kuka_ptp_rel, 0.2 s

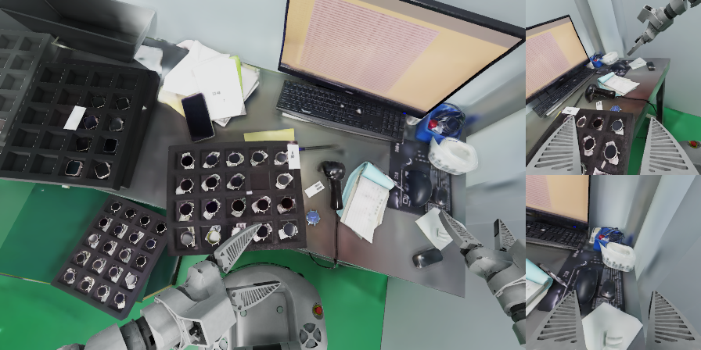R joints -67 -4 34 -138 -21 -66 33, 464 -550 118, 75 -33 -58, -27 -94 20, 119. L joints 62 46 2 -145 -10 40 -50, 413 6 192, 37 -76 -53, -92 -26 -28, 118. Base. Head 0 33. Camera 435 35 705, 29 -7 -95, -7 -100 5

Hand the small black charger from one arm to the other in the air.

SET_base({forward 10.0, left 0.4, turn_left 0.04})
